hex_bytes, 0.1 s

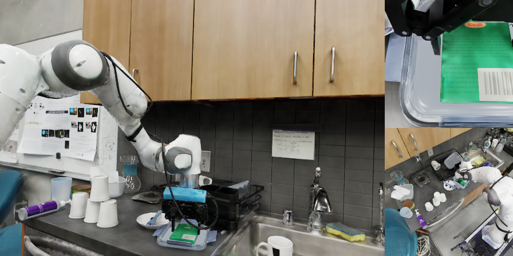R -11 364 852, 0 100 1, 98 0 -19, 89. Camera 381, 0 -1 100, 100 -3 0

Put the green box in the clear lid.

7FE8007FC800800800000
